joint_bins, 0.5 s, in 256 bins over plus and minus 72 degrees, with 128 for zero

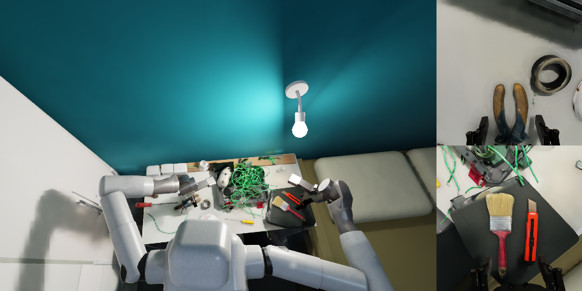R joints 61 110 -71 -110 28 35 69, 257 -469 161, 6 18 -98, 77 -64 -7, 69. L joints -98 25 124 -107 -114 57 22, 323 93 39, -1 0 -100, -91 -42 1, 67. Camera 8 -46 1265, 47 -2 -88, -4 -100 0

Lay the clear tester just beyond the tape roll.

128 128 128 128 128 128 128 255 105 130 151 141 212 107 35 79
